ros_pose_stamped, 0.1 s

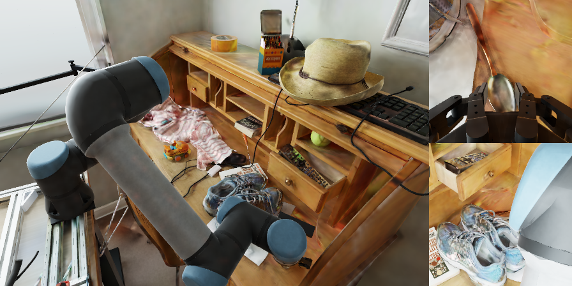R 507 -544 167, 40 20 -89, 44 -90 -1, 38. Camera 121 -761 856, 43 69 -58, 85 -53 0
pose: {position: {x: 0.5073, y: -0.5436, z: 0.1671}, orientation: {x: -0.947, y: -0.221, z: -0.225, w: 0.056}}
gripper: {position: 0.0380}

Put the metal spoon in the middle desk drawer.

pose: {position: {x: 0.4593, y: -0.5350, z: 0.2337}, orientation: {x: -0.965, y: -0.136, z: -0.220, w: 0.036}}
gripper: {position: 0.0000}
